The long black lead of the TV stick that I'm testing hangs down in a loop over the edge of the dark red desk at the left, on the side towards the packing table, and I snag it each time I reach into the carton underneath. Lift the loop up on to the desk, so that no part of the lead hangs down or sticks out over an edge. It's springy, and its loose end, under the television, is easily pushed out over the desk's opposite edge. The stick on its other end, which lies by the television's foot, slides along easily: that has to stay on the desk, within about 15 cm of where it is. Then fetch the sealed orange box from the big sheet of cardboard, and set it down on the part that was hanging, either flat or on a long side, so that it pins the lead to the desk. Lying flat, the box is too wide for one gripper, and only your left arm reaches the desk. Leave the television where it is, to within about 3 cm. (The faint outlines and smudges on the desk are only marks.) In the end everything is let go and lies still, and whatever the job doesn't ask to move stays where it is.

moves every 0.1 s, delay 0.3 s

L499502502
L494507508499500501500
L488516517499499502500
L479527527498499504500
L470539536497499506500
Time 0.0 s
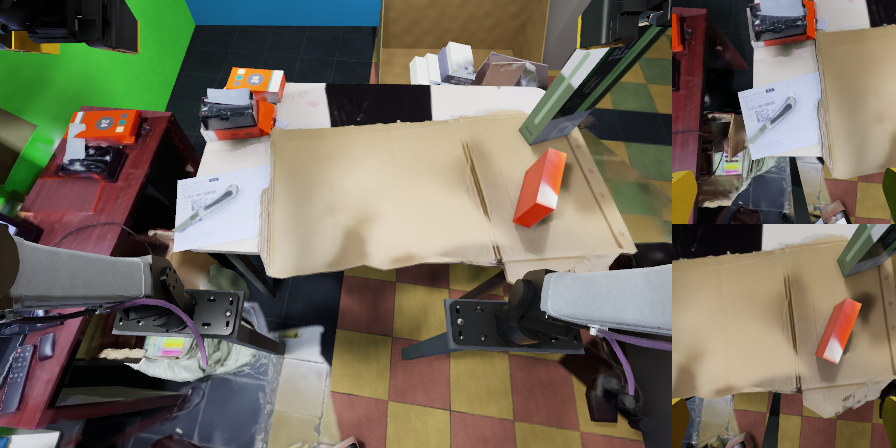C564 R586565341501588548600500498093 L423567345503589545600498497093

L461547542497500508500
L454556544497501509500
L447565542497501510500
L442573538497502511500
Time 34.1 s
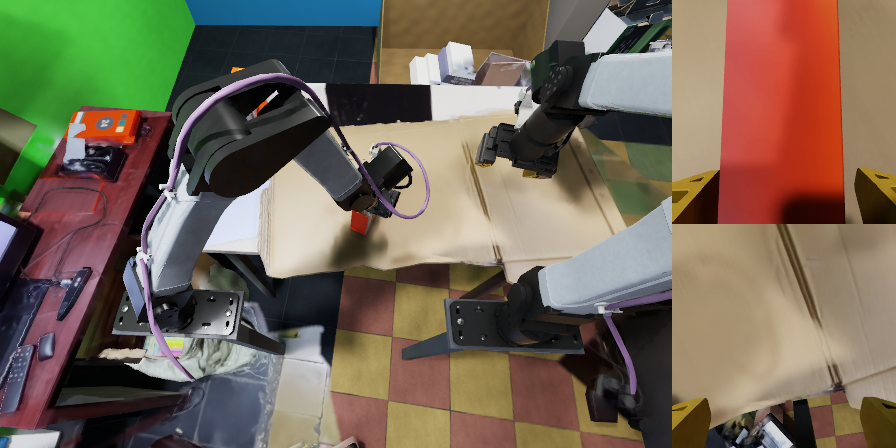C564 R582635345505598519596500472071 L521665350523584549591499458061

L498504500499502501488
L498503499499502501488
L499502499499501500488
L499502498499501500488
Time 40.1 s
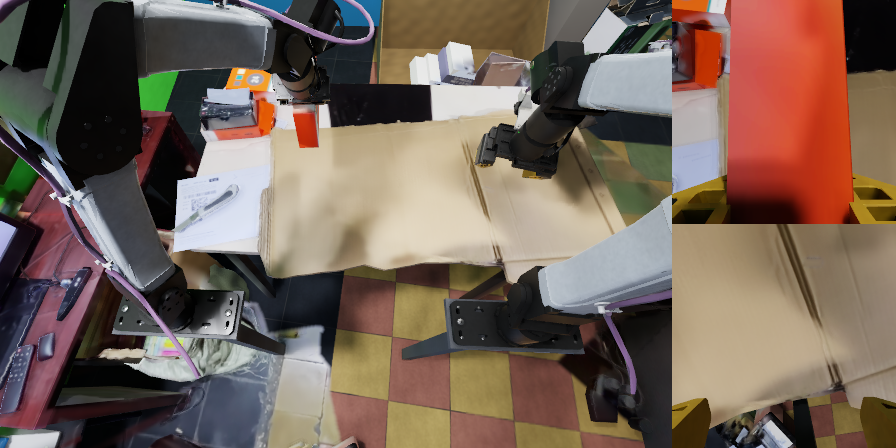C564 R582635345505598518596500472071 L478620384498583556600498508036

L354505516496459501500
L351505500496459501500
L352506485495459501500
L357507470495460500500
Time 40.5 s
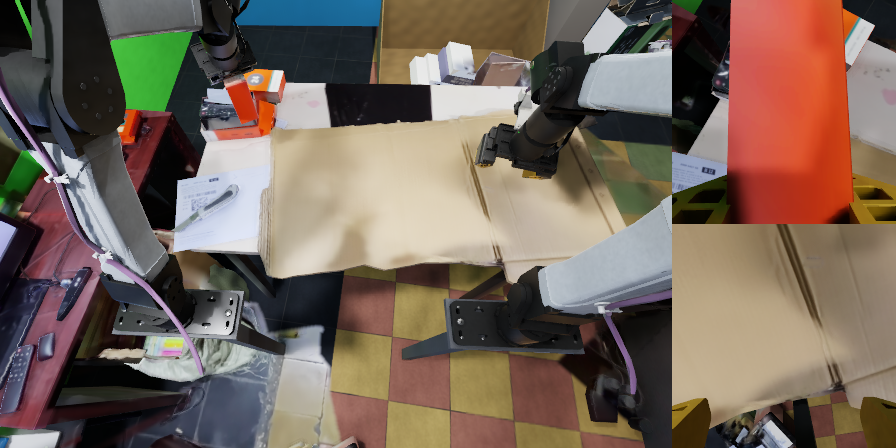C564 R582635345505598518596500472071 L427619399472583549585497553036

L364507457495462500500
L374508445495464499500
L386508438495466499500
L401508435495468499500
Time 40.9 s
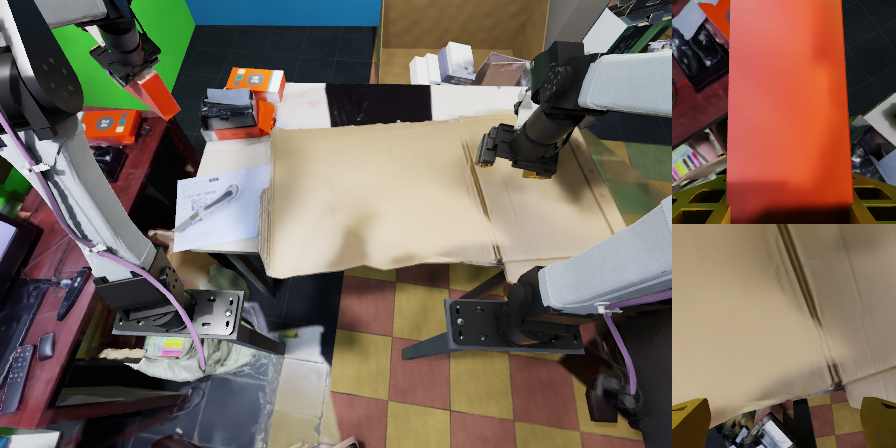C564 R582635345505598518596500472071 L383619394456583535557496582036

L417508435495471498500
L433509439495475498500
L448509446495479498500
L464509457496484498500
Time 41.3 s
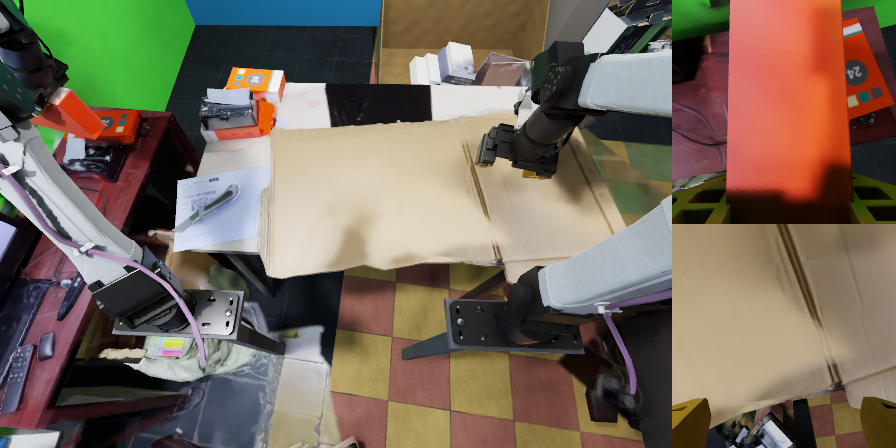C564 R582635345505598518596500472071 L340619371446583514519496598036

L479508471496489498500
L492507486496494498500
L500507495496497498500
L501507498496498498500
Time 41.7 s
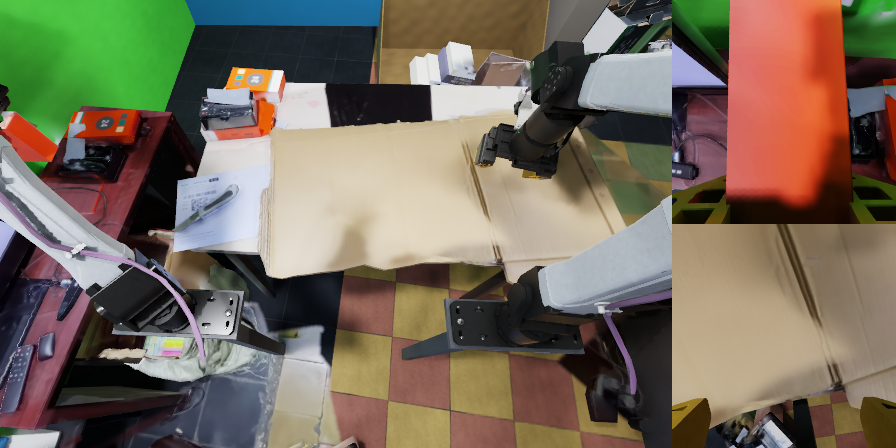C564 R582635345505598518596500472071 L325619356444583504502497600036

L502508497496498498500
L502508497496498498500
L502508497496498498500
L502507498497498498500
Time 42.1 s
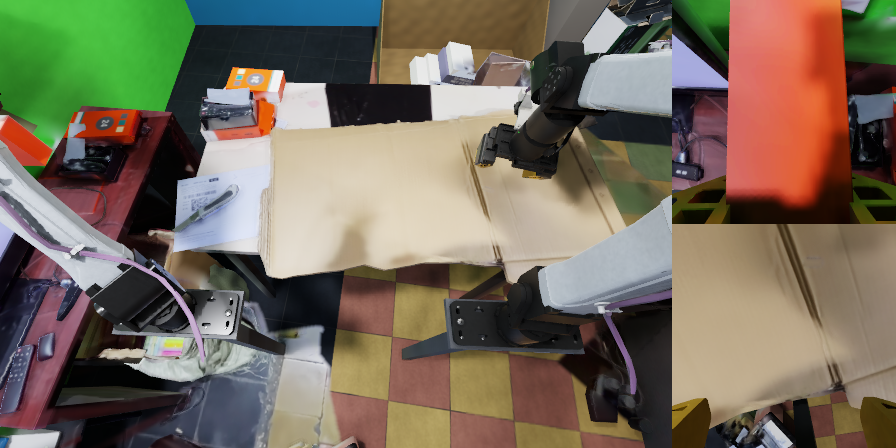C564 R582635345505598518596500472071 L324619354444583502500497600036

L502504498498498498500
L502501499
hold
hold
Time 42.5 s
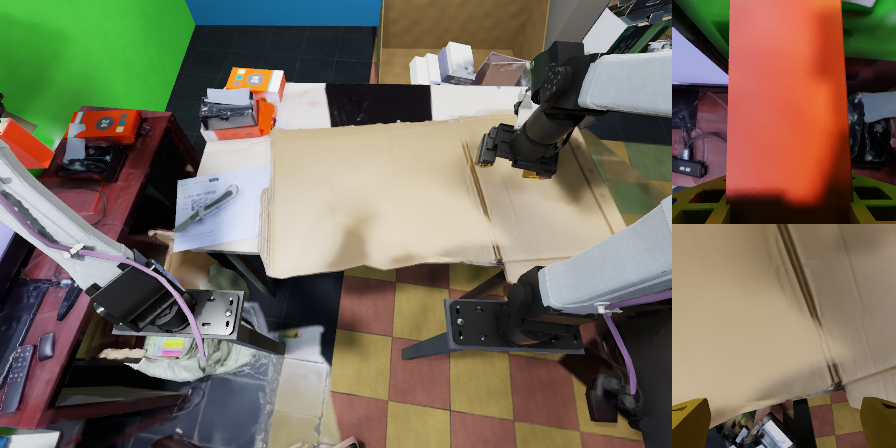C564 R582635345505598518596500472071 L324621354446584500498499600036

hold
hold
hold
hold
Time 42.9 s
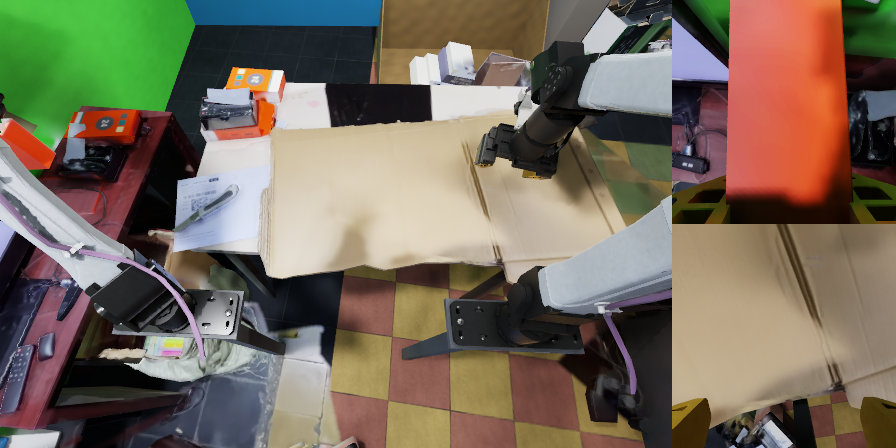C564 R582635345505598518596500472071 L324621353446584498497500600036

L499510501
L499521501
L499535501
L500549500
L500558499
L500543500
L498539502501501502500
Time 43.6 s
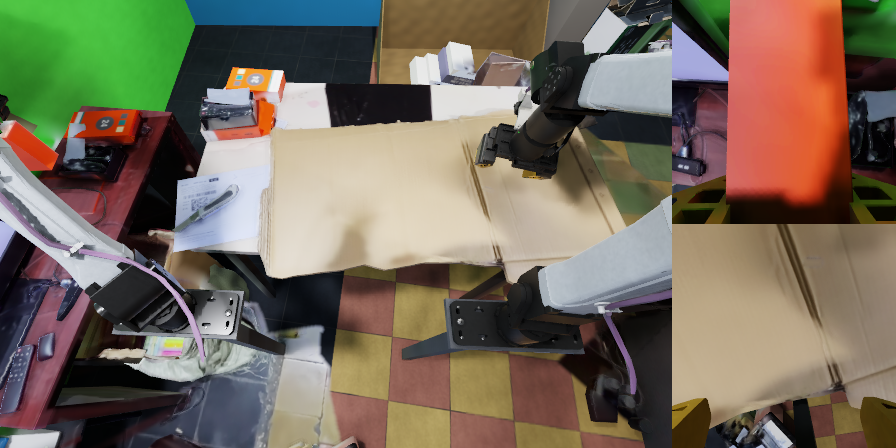C564 R582635345505598518596500472071 L324625354446584499497500600036

L496537504503501503500
L496544504503501503500
L499539501
L501542499
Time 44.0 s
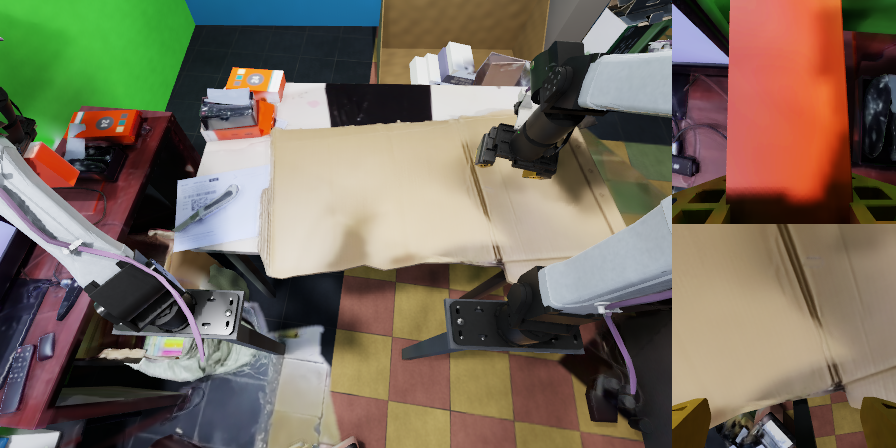C564 R582635345505598518596500472071 L325639353448585497497502600036

L500542500
L499546501502501502500
L500538500
L502540498
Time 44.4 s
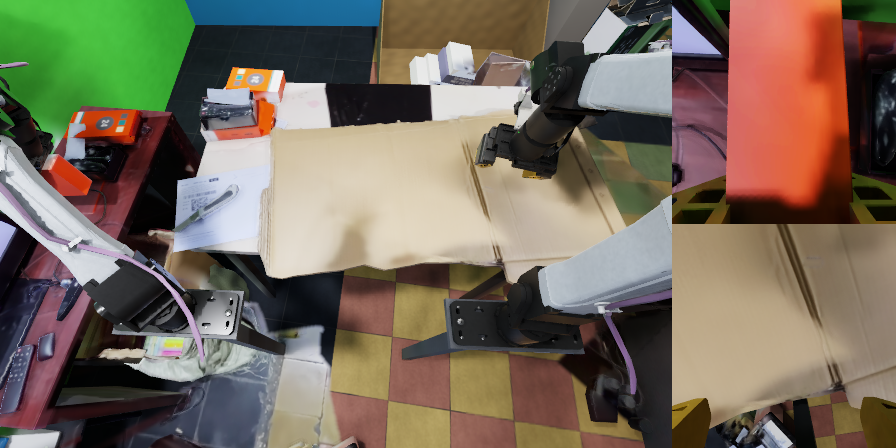C564 R582635345505598518596500472071 L324650353447585498497501600036

L501536499
L500536500
L502536498
L503528497
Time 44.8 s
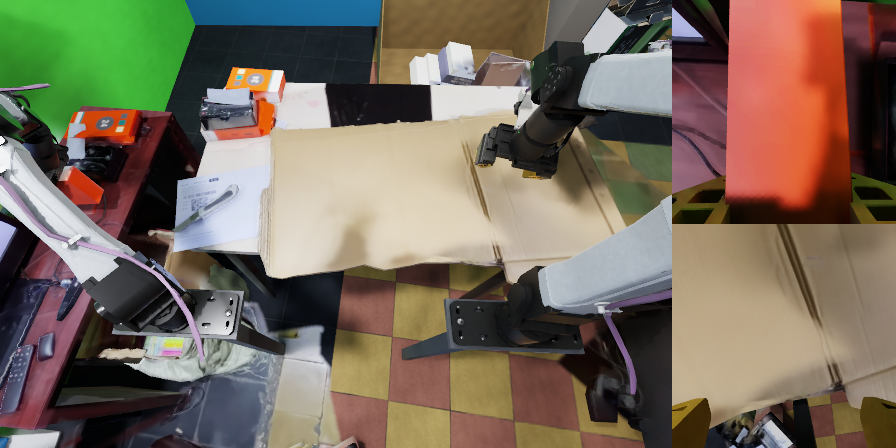C564 R582635345505598518596500472071 L324662354447585498497500600036

L502522498
L501518498
L502519498
L503520497
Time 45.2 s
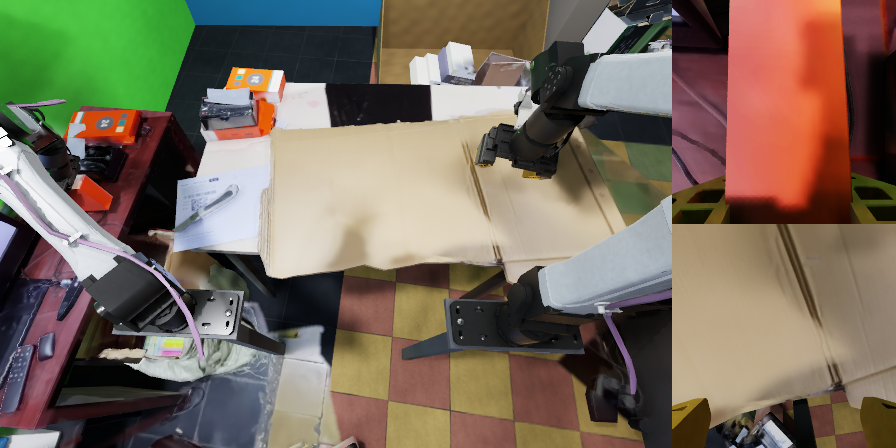C564 R582635345505598518596500472071 L324670354447585498497500600036

L503519497
L502516498
L502514498
L501514499
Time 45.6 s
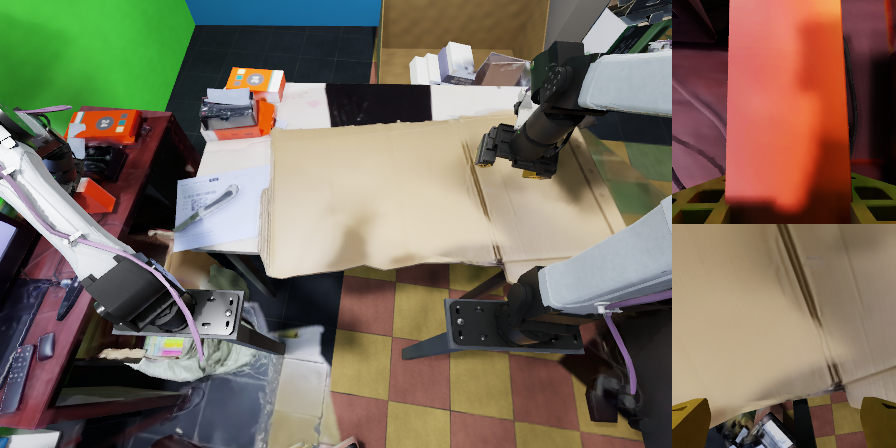C564 R582635345505598518596500472071 L324673354446584498497500600036

L501511499
L501509499
L500506500
L500505500
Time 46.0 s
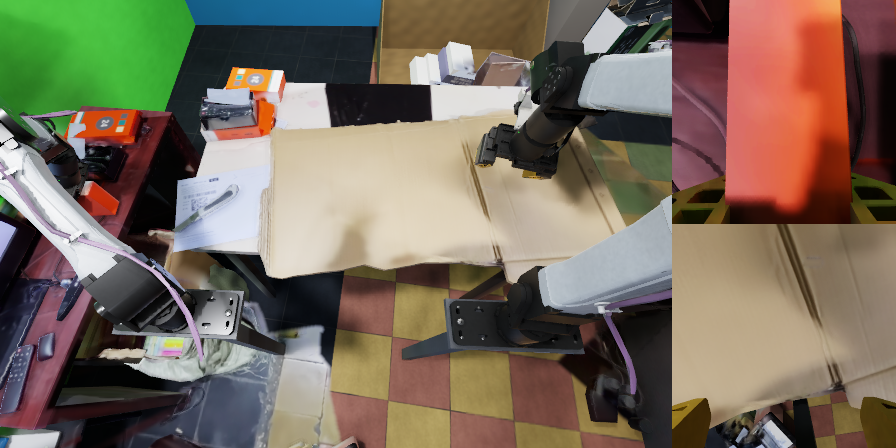C564 R582635345505598518596500472071 L324676353447585498497500600036

L501506499
L501505499
L502505498
L503505497
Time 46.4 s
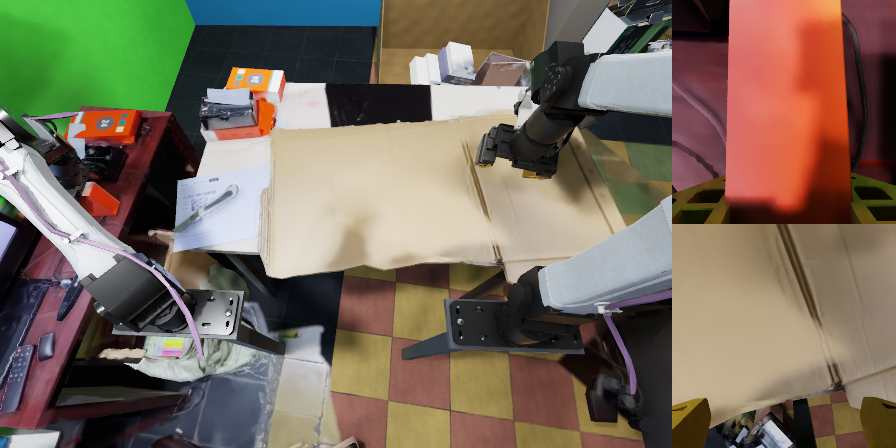C564 R582635345505598518596500472071 L324677354446584499497500600036

L504505496
L504504496
L504504497
L503504497
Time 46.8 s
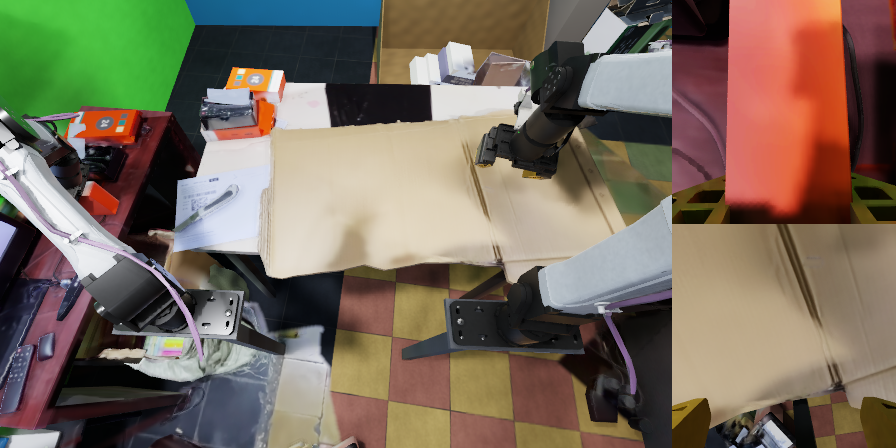C564 R582635345505598518596500472071 L324677354445583500497498600036

L503504496
L503504497
L503504496
L503503497
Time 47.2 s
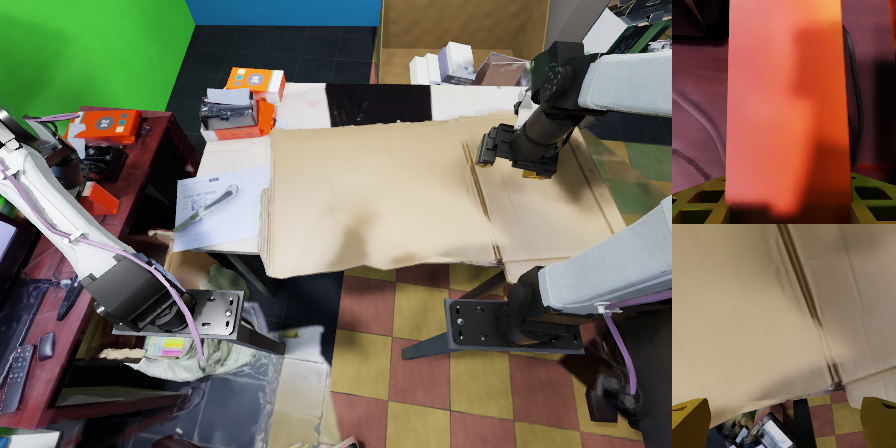C564 R582635345505598518596500472071 L324677354445583500498498600036

L503503497498500499514
L503502497498500499508
L503501497498500499527
L501499499499500499520
L503493500499500500517
L506487500499500500505
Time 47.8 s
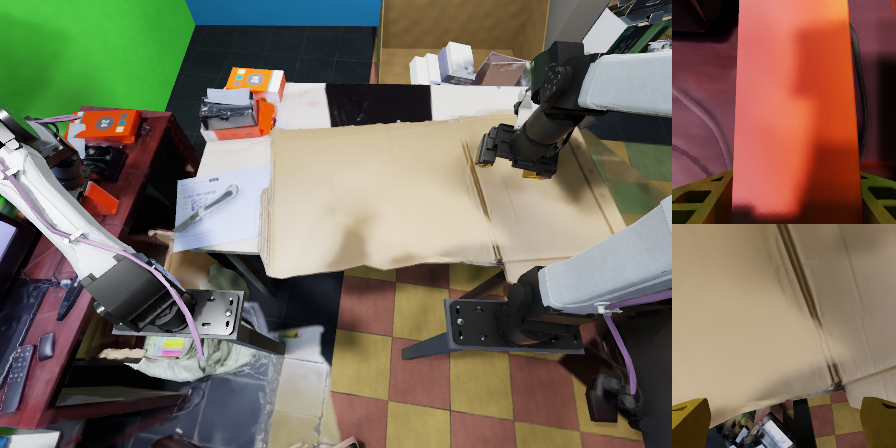C564 R582635345505598518596500472071 L324678354445584500498499600054

L513475501500500500505
L517459505
L514437510503500503500
L508420514504499505500
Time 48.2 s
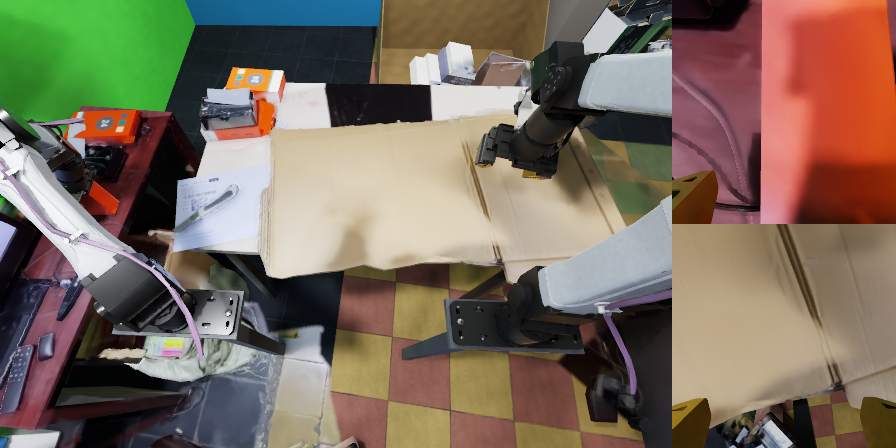C564 R582635345505598518596500472071 L327680351447585498498501600071

L499431514505498506500
L496429509504497505500
L498430504503497502500
L500434501502497501500
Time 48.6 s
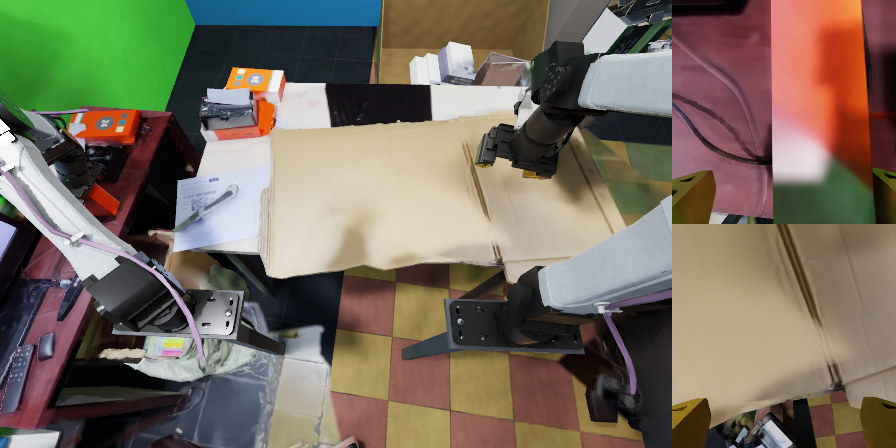C564 R582635345505598518596500472071 L333670352448585498501503600073

L498436504503497502500
L495449507504497503500
L494461508504497503500
L493467509505497504500
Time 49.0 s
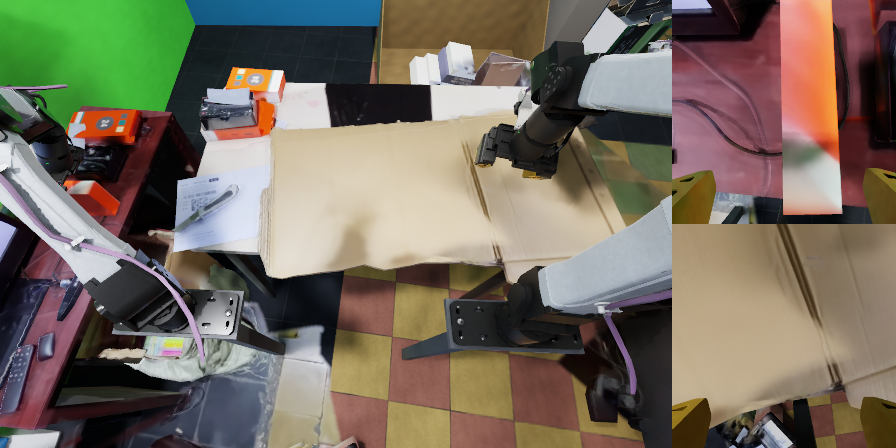C564 R582635345505598518596500472071 L334655352448585498501504600073

L492467510505497505500
L491467512506497505500
L491466512506497505500
L491468512506498505500
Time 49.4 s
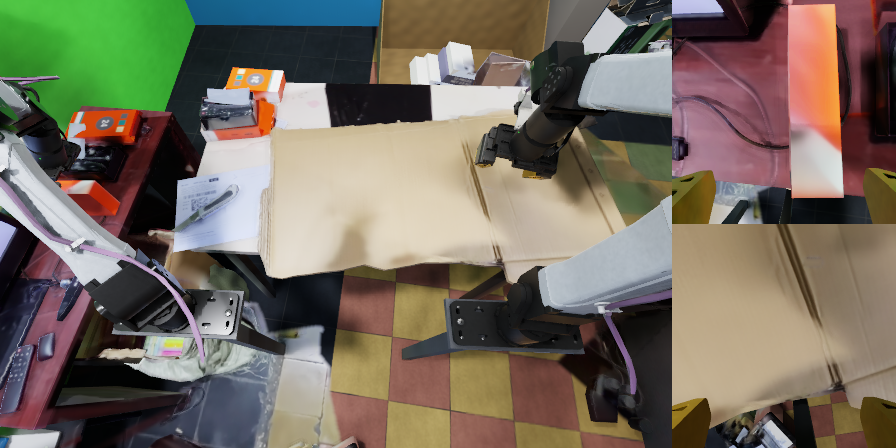C564 R582635345505598518596500472071 L335654351449586496501505600073

L493475509505499505500
L497488504502499503500
hold
L501506499
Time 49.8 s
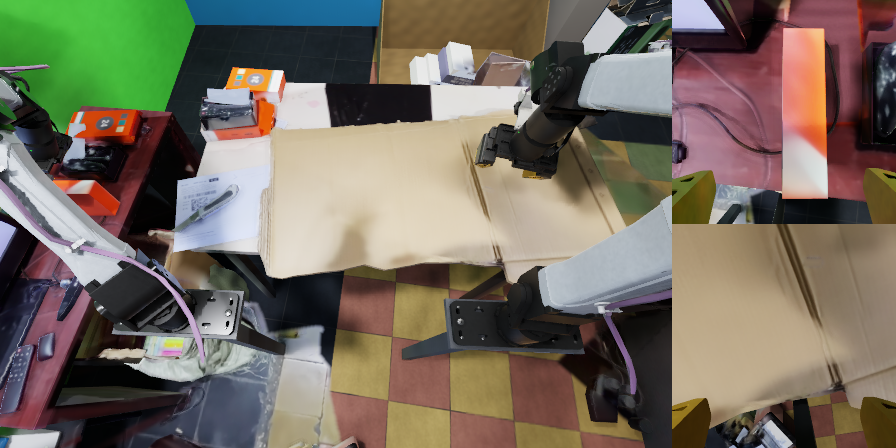C564 R582635345505598518596500472071 L333647353447584498499501600073

L501506499
L501506499
L501506499
L501506499
